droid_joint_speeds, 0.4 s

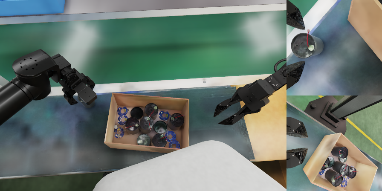R joints -40 -79 53 -109 -23 -6 79, 311 -254 195, -26 54 -80, 91 42 0, 23. L joints -70 51 -86 -83 -19 -11 -72, 482 269 74, 1 0 -100, -67 74 0, 74. Camera 148 28 861, 38 -2 -93, -7 -100 0

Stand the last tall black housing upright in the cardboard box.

[0.00, 0.00, 0.00, 0.00, 0.00, 0.00, 0.00, 0.76, 0.01, -0.01, -0.01, 0.01, -0.01, 0.00, 0.01, 0.20]
